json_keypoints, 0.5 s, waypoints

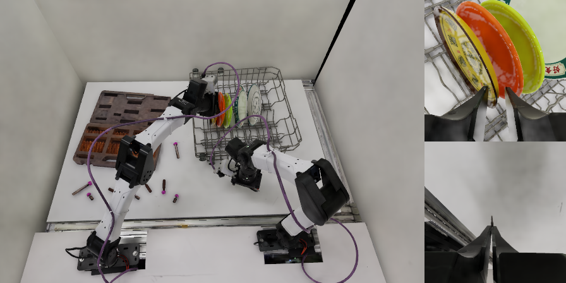R 183 -221 57, -4 -3 -100, 93 -37 -3, 2. L 511 -108 126, 55 -58 -60, -49 -80 34, 24. Camera -166 -9 984, 52 -7 -85, -10 -99 2
{"right": {"points": [188.2, -217.2, 177.0, 173.0, -216.9, 57.4, 193.7, -225.1, 56.8]}, "left": {"points": [445.5, -37.6, 198.0, 500.2, -125.5, 133.5, 522.0, -89.8, 118.5]}}

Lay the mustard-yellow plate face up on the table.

{"right": {"points": [192.0, -216.0, 186.5, 181.7, -212.4, 66.6, 200.2, -219.9, 66.4]}, "left": {"points": [445.6, -37.6, 198.1, 500.4, -125.3, 133.3, 521.8, -90.0, 118.6]}}
